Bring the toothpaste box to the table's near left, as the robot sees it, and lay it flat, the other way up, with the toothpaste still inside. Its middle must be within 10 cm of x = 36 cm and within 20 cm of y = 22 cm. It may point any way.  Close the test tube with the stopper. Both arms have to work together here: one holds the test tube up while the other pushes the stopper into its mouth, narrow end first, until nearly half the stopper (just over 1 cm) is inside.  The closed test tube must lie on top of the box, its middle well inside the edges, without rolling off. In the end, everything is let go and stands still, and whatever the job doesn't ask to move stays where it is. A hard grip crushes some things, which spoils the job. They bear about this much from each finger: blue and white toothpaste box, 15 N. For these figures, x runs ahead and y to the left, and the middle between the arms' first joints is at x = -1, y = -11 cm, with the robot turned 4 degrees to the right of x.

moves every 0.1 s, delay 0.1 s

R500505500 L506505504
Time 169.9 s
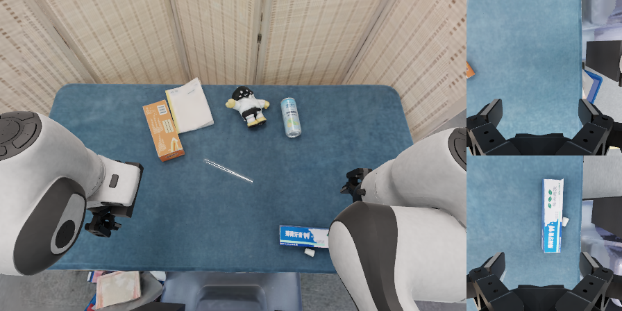C566 R559641280500600502493502400085e552557160 L436643287497600500489499401085e427557170

R500510499500500502500 L511510508500502500500
R500523498500500504500 L526524518500504500500
R500532498500500506500 L535533526500505499500
R500538499501500507493 L542538531500506499460
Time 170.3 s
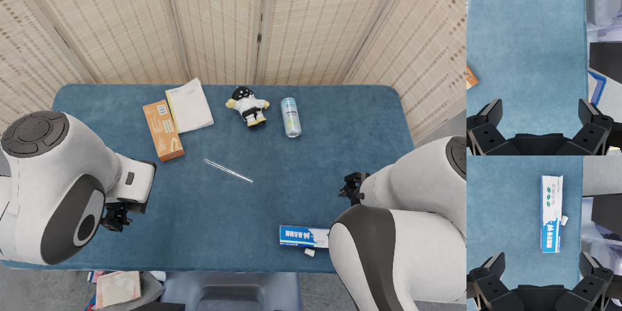C566 R560648279495600501493501400085e553556162 L445651293497600500484500401085e428554180

R499537499501500507493 L541537531499506499460
R500536498501500507495 L541536531500506499463
R500536498500500507500 L541537531500506499473
R500537499501500507500 L541537531500506500482
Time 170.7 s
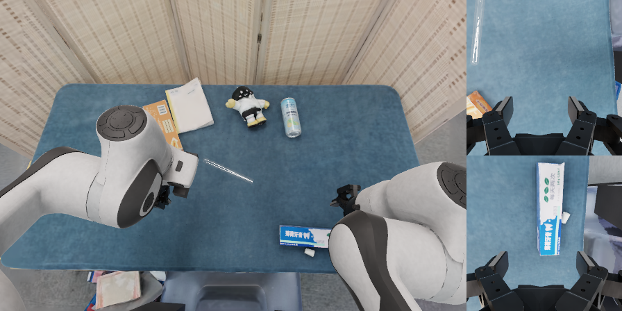C566 R560663278485599502492501400078e556554168 L462666306499600500474500403053e432550204

R500537499501500507500 L541537530499506500491
R499537498501500507500 L541536532500506500500
R499537498500500507500 L541537531500506499500
R499537499500501507500 L540537531500506500500
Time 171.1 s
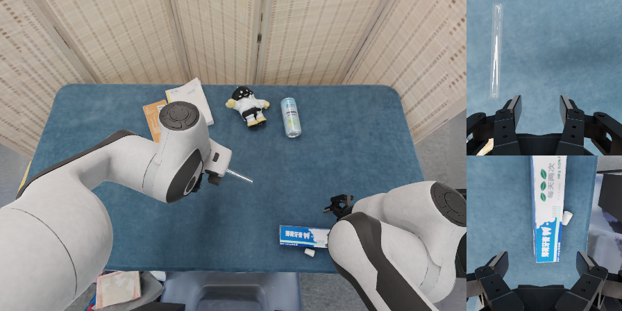C566 R559679276476597502492500400078e559551179 L479682318499600500465500406044e439554228

R500537499501501507500 L541537531500506500500
R500533499501500506500 L537534529500505500500
R500530499501500505500 L533531526500505499500
R499518501500500503500 L520518517500503500500
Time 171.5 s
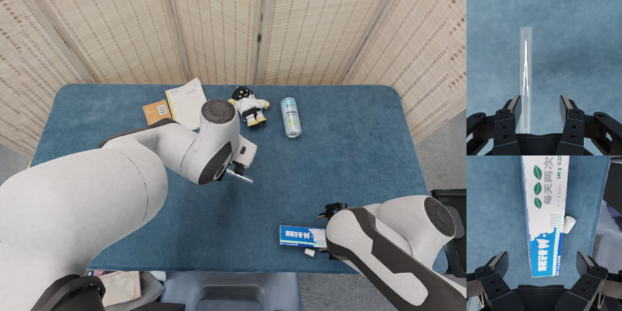C566 R559693275468595502492500400078e562550192 L494696329500600499457500410044e445562246

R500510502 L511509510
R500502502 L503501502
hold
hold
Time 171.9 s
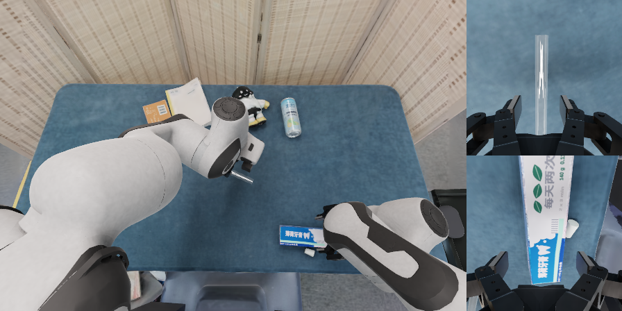C566 R559695275467594502492500400078e562549198 L497698331500600500457500410044e447566251

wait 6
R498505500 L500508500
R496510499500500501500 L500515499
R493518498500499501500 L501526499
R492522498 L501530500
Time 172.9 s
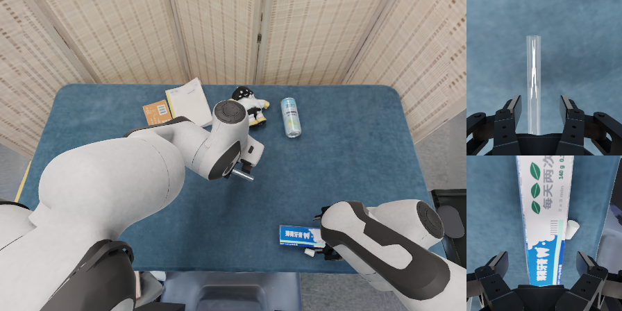C566 R558698275466594502492499400078e561550202 L497703331500600499457499410044e448568253

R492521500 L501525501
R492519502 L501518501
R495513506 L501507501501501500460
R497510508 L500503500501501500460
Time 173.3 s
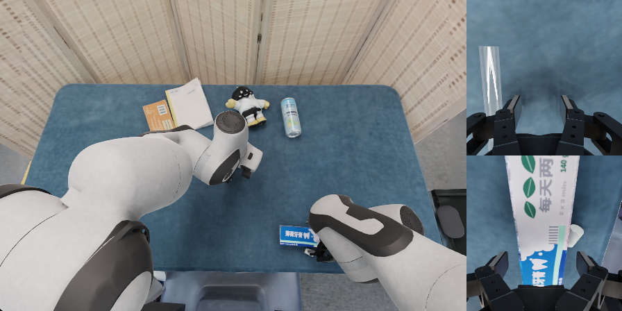C566 R555707275466594502493499400078e557551214 L497712331500600500456499410040e450572258

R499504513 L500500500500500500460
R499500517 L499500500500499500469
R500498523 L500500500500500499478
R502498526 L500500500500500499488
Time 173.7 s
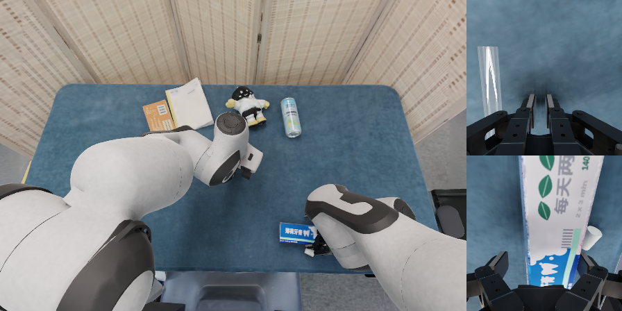C566 R555708280466594503492500400078e554553220 L497712331499600500456500410008e450572258

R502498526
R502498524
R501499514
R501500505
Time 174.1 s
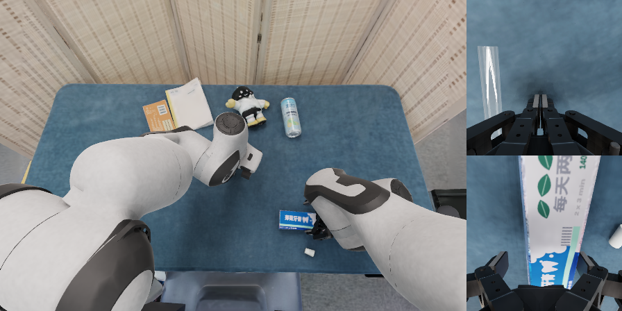C566 R556707290466594503492500400078e553555225 L497713331500600500456500410001e450572258

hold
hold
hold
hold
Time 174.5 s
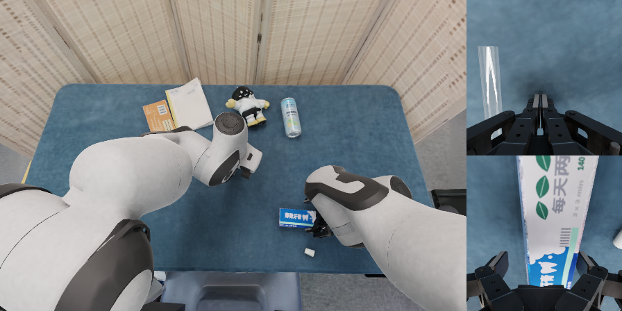C566 R556707291466594502492500400078e553555226 L497713331500600500456500410001e450572258

R499499498 L500492500500500500540
R499499497 L500485501500500500540
R500500496504500499500 L501475507500500501539
R501501496507500499500 L502472514499500501530
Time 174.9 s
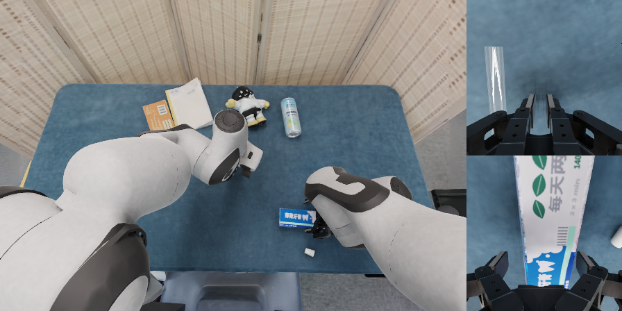C566 R556707290466594503493500400078e553555225 L497708332500600500456501410018e450571257

R500503495512500499500 L505480525499500500522
R499504497514500499500 L506490532499500500513
R500505499513500499500 L505508528
R499506500510500499500 L505518520
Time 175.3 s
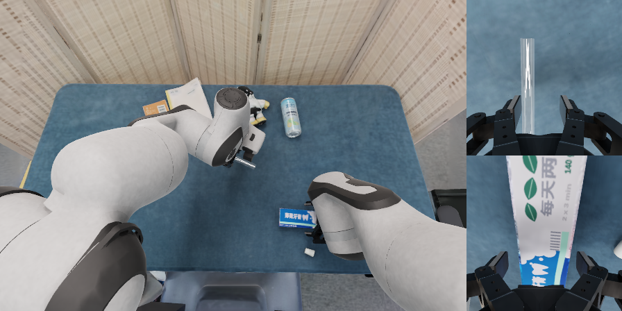C566 R556708288467593518493516402078e553554224 L499701342501600500456500410044e449572257

R501504502505500499479 L503525509
R501503501501500500479 L501525505
R500501502500500500483 L500519502
R500500501500500500492 L500512502
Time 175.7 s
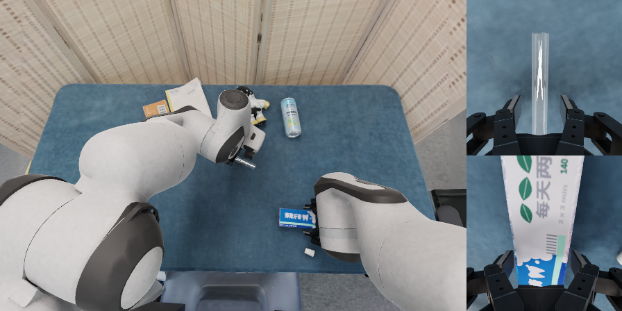C566 R556709288467592523493522403061e552555225 L500711345501600499456499410044e451578263

L500503502501500501460
L500501501501500501460
L500501501500500501460
L499501501500500500469
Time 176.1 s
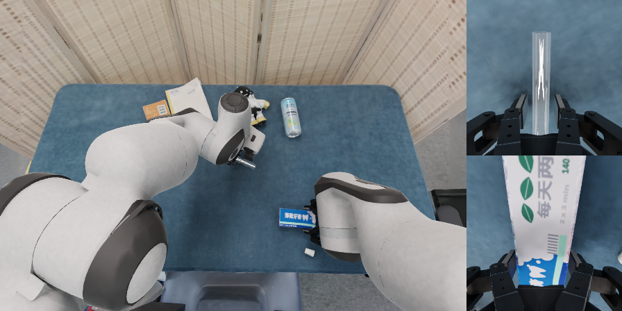C566 R556709289467592523493523403057e552555225 L500712345500600500456500410026e452579264

L499501501500500500478
L499501501500500500481
L500501500500500500481
L500501500500500500481
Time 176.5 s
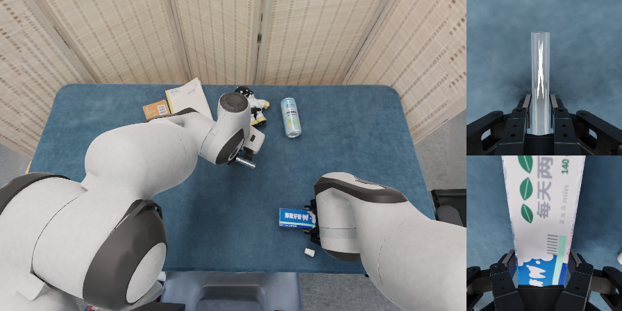C566 R556709289467592523493522403057e552555225 L500712345500600500456500410019e451579264

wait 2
R500500506501494500500 L499492500
R500500512501487499500 L499482500
R500500523501478500500 L488463498
R500500528502472500500 L478450495
R497499532501470500500 L463449491
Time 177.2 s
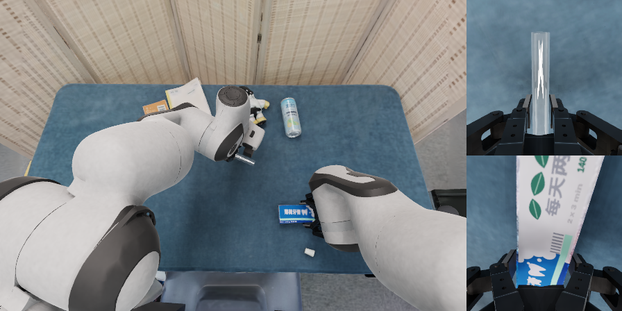C566 R555709295464592517518524405057e551556229 L497703346500600500456500410019e449575260

R493500532501471499500 L457455489
R486500533501470498500 L447469484
R483500534502470497500 L439477482
R479500532502470496500 L434483480
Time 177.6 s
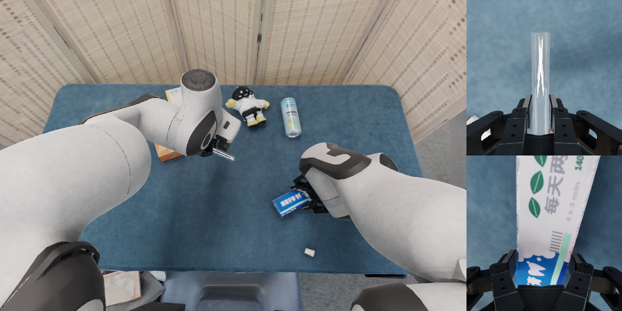C566 R551709308462593502558525423057e549561237 L478687341500600500456500410019e441563248

R476499530503470496500 L435483483
R472499525504470497500 L435487488
R470499522504470497500 L433492492
R467499517505469498500 L431498496
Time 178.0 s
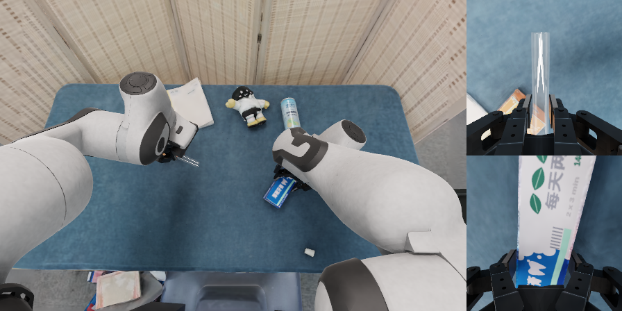C566 R539709319469595491588524458057e544566244 L450682335500600500456500410019e433556237

R465500515505469498500 L433498497
R464500509505470499500 L434497497
R463500505505470500500 L433496497
R458499499506474501500 L432497497
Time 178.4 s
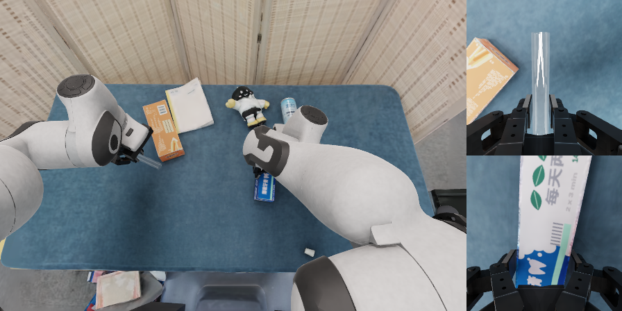C566 R522709324478597486597524510057e538569246 L417681334500600500456500410019e426555235

R455499496506479501500 L432497498
R453499490507482501500 L432498499
R452499486507484502500 L433498499
R468499488505489502500 L440498499
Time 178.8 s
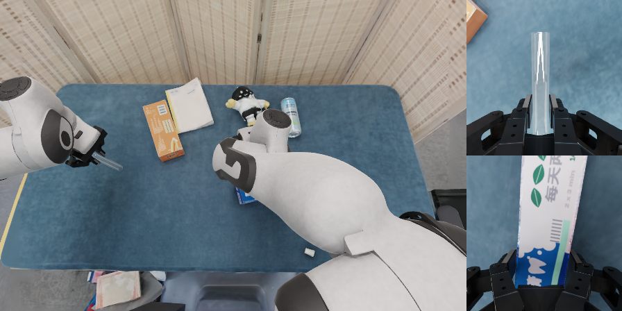C566 R502709321480597489589523539057e534569245 L388681333500600500456500410019e420556237

R483499493503494501500 L446497500
R498498499 L470498501
R501498500 L489499501
R501498499 L504499500
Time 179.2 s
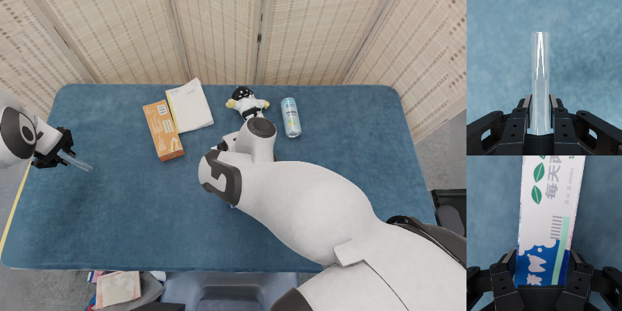C566 R497709319480597491587522544057e533568243 L373681332500600500456500410019e416558239

R501498499 L502498499
L499498498
L500498499
L501498499
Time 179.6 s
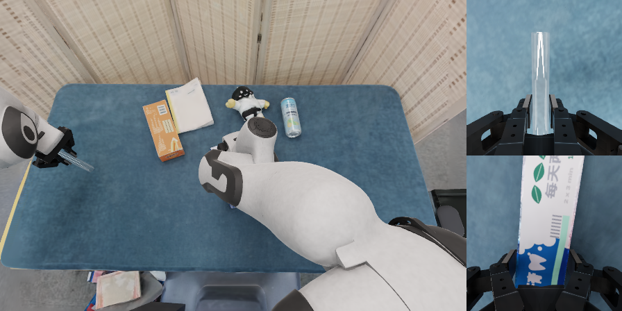C566 R498709319479597491587523544057e533568243 L373681332500600500456500410019e416558239

L501498499
L501498499
hold
hold
hold
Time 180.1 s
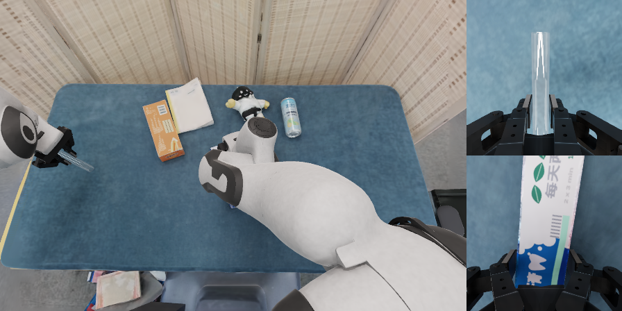C566 R498709319479597491587523544057e533568243 L373680332500600500456500410019e416558239

hold
R499500502499503499500
R499500505499506498500
R498500506504507488500
R497501505508505479500
R492499500512503471500
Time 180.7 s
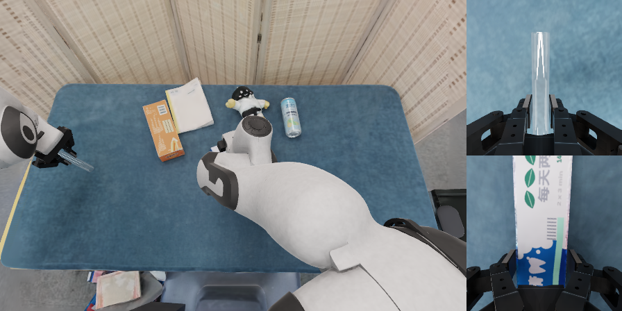C566 R498708321489599495592513538057e530568241 L373680332500600500456500410019e416558239

R492496497512501469500
R495493500512501468500
R494494500512501468500
R493496500512501469500
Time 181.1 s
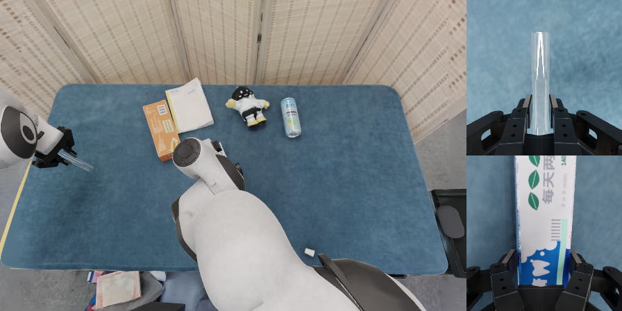C566 R494706319530595511588468535057e513571232 L373680332500600500456500410019e416558239

R492497499512500470500
R493499499511500473500
R493500500510500475500
R492500499508501480500
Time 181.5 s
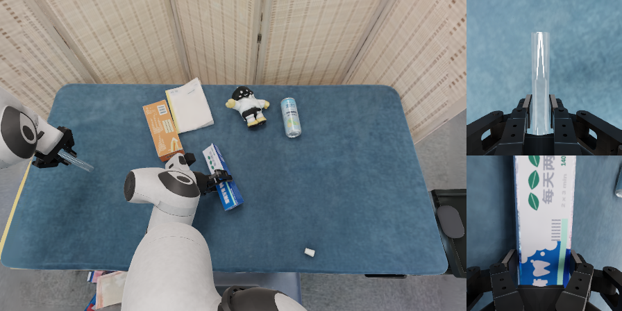C566 R490704318565572526566430527057e496581224 L373680332500600500456500410019e416558239

R490500499507501483500
R484499496504500491500
R477498494502500497500
R475496492500500503500
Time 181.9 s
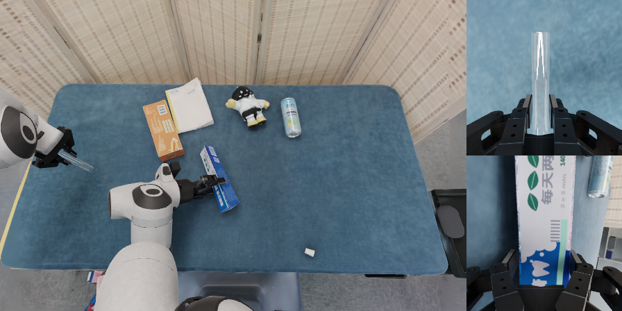C566 R486705316577556531551417521057e488591221 L373680332500600500456500410019e416558239

R478495493499501504500
R488497496494500515515
R498496500491500524515
R509494505489500532511
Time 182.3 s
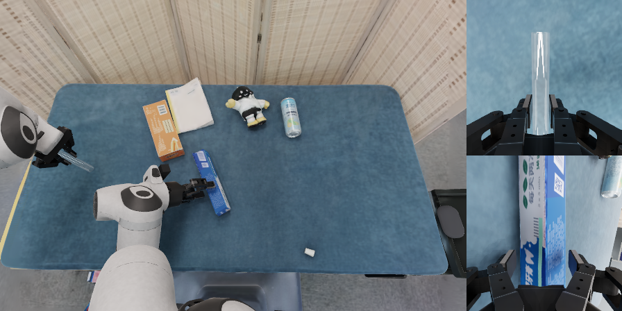C566 R478704313569567527562426525064e491587221 L373680332500600500456500410019e416558239

R512497504488500532500
R506509500489500528500
R505513500490500524500
R499518499494500516500
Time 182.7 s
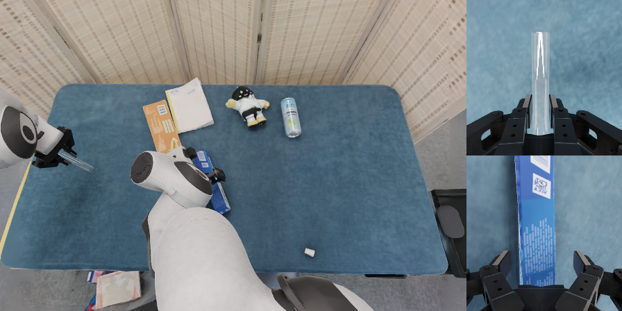C566 R482703315534593513587463534071e509571228 L373680332500600500456500410019e416558239

R495520498497500509500
R479515492
R466508488
R461499488
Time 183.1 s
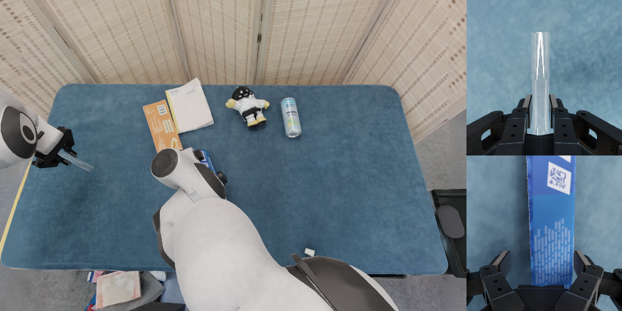C566 R479710313523597509590475536071e511572232 L373680332500600500456500410019e416558239

R462499487
R463502488500500500477
R463502488500500500477
R471500490501500497480
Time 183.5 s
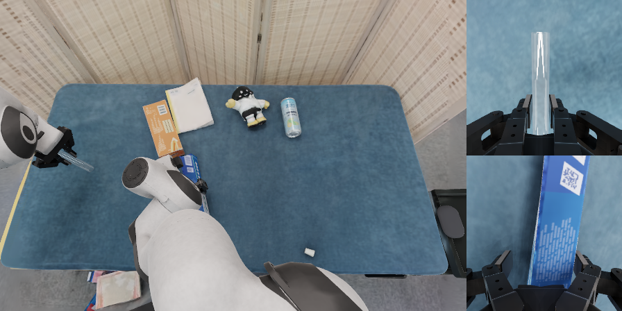C566 R464710307523597509590475536063e506574230 L373680332500600500456500410019e416558239

R481499493502501494488
R490496499507501483500
R493493500510500474500
R489491498512500472500
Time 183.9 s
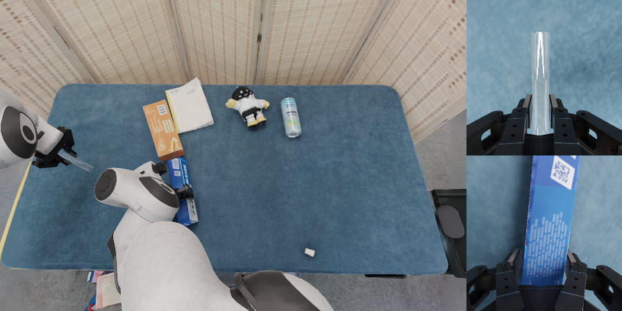C566 R458709305538592514585460534047e500579227 L373680332500600500456500410019e416558239

R486491497510500477500
R487492500504500491500
R485492499499501503500
R481492496496500512500
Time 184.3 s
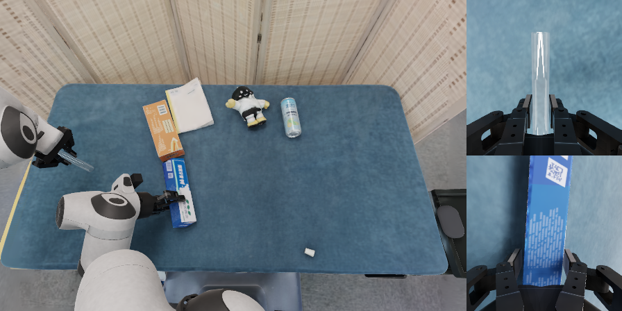C566 R452706303558578523572437529047e490588222 L373680332500600500456500410019e416558239

R482493493495500513500
R478498490495500515500
R477498490494500516500
R477497491494500516524
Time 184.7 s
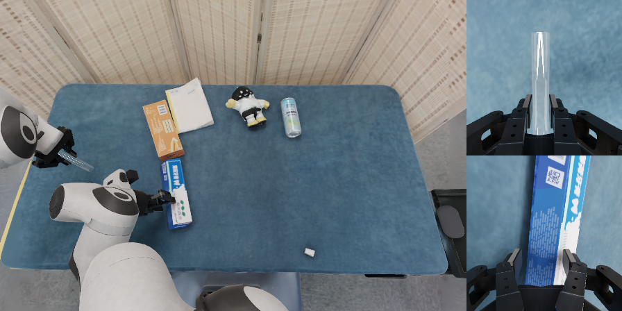C566 R444703300542589517583455533047e495582224 L373680332500600500456500410019e416558239

R479497491494500515524
R487499494496500509521
R495501497498500504513
R498501499500500500505
